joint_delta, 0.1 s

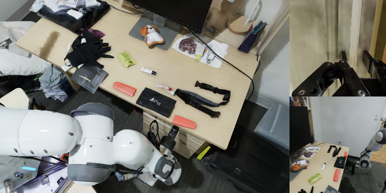R joints -46 87 5 -79 116 103 -79, 619 -272 -96, 96 29 -5, 5 2 100, 33. Camera 231 -433 931, 30 34 -89, 74 -67 0

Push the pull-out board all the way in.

R499521500520495486504501
